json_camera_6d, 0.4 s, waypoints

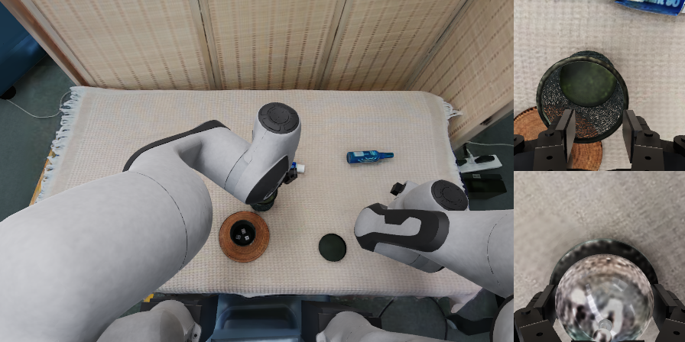R 363 171 824, -1 38 93, 85 48 -19, 65. L 33 35 757, -1 38 93, 100 -1 1, 36. Camera 876, -1 -37 -93
{"right": {"position": [0.363, 0.171, 0.824], "rotation": [0.520, -0.788, 0.328, 0.854, 0.484, -0.192], "gripper": 0.065}, "left": {"position": [0.033, 0.035, 0.757], "rotation": [-0.015, -0.926, 0.377, 1.000, -0.010, 0.014], "gripper": 0.036}}

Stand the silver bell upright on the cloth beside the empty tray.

{"right": {"position": [0.374, 0.169, 0.830], "rotation": [0.527, -0.792, 0.309, 0.850, 0.488, -0.200], "gripper": 0.025}, "left": {"position": [0.053, 0.036, 0.766], "rotation": [-0.041, -0.927, 0.372, 0.999, -0.043, 0.004], "gripper": 0.036}}
